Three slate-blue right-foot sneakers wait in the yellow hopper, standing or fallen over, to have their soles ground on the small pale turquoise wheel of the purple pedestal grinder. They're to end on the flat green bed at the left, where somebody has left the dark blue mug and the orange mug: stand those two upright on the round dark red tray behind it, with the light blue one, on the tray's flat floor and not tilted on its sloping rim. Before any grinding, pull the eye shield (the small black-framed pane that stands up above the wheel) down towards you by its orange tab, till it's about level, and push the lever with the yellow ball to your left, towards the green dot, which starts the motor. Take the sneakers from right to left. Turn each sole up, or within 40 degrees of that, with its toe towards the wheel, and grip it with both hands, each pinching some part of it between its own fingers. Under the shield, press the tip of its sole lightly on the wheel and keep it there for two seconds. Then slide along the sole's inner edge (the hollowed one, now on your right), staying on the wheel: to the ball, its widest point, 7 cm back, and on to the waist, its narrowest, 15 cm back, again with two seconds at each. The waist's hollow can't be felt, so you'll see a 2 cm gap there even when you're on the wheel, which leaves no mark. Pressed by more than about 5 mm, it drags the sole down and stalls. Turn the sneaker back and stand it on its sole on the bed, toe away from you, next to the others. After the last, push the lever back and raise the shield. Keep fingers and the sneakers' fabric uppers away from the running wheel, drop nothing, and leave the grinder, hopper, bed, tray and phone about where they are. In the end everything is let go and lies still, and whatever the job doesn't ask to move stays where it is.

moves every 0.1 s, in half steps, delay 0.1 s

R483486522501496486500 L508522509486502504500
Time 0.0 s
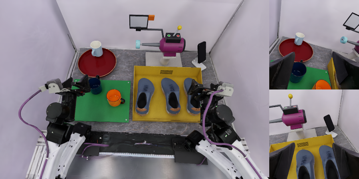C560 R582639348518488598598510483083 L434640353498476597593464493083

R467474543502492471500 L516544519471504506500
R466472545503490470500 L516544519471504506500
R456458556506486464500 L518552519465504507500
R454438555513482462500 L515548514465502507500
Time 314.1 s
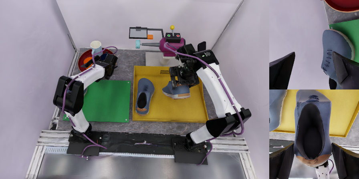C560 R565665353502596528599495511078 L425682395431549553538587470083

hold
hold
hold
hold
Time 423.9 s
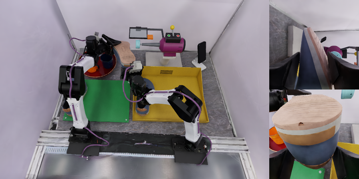C560 R492678400474494596595515526073 L476673439563518576526403501060

hold
hold
hold
hold
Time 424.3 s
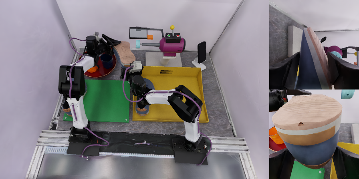C560 R492678400474494596595515526073 L476673439563518576526403501060

hold
hold
hold
hold
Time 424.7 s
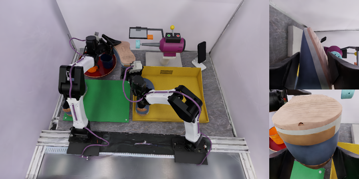C560 R492678400474494596595515526073 L476673439563518576526403501060

hold
hold
hold
hold
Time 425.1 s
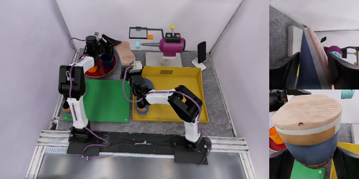C560 R492678400474494596595515526073 L476673439563518576526403501060

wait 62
L502502503
hold
hold
hold
hold
hold
hold
hold
hold
hold
hold
hold
R503496494499500498514
R505492485499500498510
R506488478500500496507
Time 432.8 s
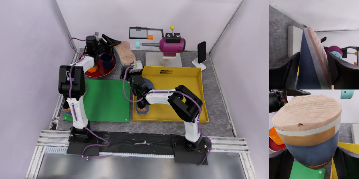C560 R492677400475494597595517526079 L476673439563518576526403501060

R506492466498498492500 L499500505
R506486466499498491500 L495498508
R506480464499498491500 L493498509
R506476466498498489500 L493498509
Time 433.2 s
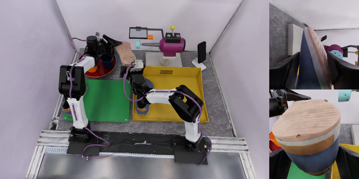C560 R493676401476493597595518525083 L477673438564519575526403502059

R506472466498498489500 L492500510
R504476467499498491500 L490500511
R502480468500496493500 L489500509
R501484469500498493500 L487498510
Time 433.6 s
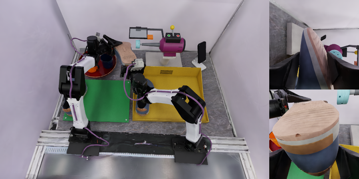C560 R494674400476494597595518525084 L478673438564519574525403503059

R499484470500498493500 L488498512
R500486472502498492500 L490500511
R502484471502498492500 L490498511
R504486475502498492460 L492498510
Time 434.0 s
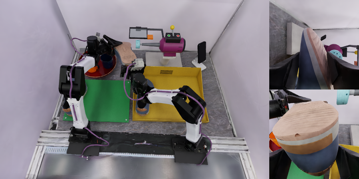C560 R494673400476495597595517525084 L478673438565519574525403503058

R503492477501498495460 L493498509
R496500481501498497460 L493498509
R492504486502496499460 L486500511503494501490
R488504488502496499460 L482500513503494501490
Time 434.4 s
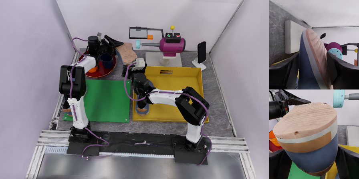C560 R496672398477495597596515523080 L480673437566518572525403502057

R488504491500494500460 L482500513503492501490
R488504491 L483500515503492501490
R489504493 L483500515503492501490
R489504493 L485500514503492501490
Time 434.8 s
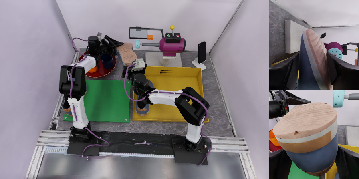C560 R496672398477495597596514523080 L480673437567519572525403502056

R489502493 L485498514503494501490
R490502494 L487498513503494501490
R491502496 L492498510502496499460
R495502499 L499498505502498499460
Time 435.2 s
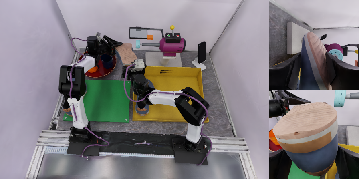C560 R495672397477495597596513524080 L478673437565519574526403502052

R496500500 L500498504501498497460
R496500500 L500498504501498497460
R496500500 L500498504501498497460
R496500500 L502498503
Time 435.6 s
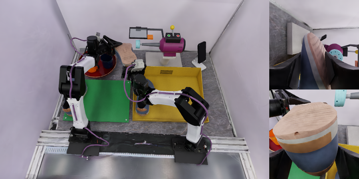C560 R495672397476495597596513524080 L478673438565519574526403502050

R496500500 L502498503
R496500500
R496498500
R496498500
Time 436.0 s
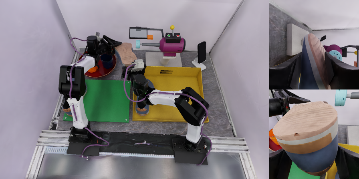C560 R495672397476495597596513524080 L478673438564518575525403502048

R496498500 L504502500
R496496500 L503504498
R497496499 L503504498
R497496499 L503504498
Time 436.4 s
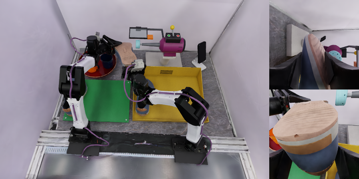C560 R495673397476496597596513525080 L478672439564517575525403501048

R497496499 L503504498
R497494499 L503502498
R497494499 L503502498
R497494499 L503502498
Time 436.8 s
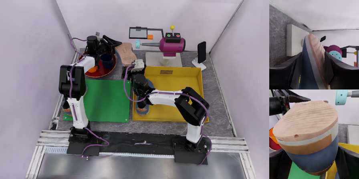C560 R495673397476496597596513525080 L478673439564518575525403501048

R497494499 L503502498
R497494499 L503502498
R498494501 L502502496
R497494499 L502502496
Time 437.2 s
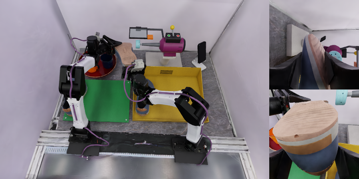C560 R495673397476496597596513525080 L478673439564517575525403501048

R497494499 L502502496
R498494501
R498494501
R498494501
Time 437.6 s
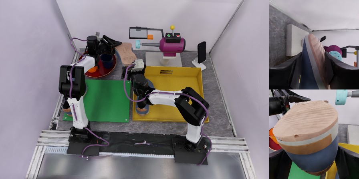C560 R495673397475496597596513525080 L478673439564517575525403501047

R498494501
R498494501
R498494501
R498494501
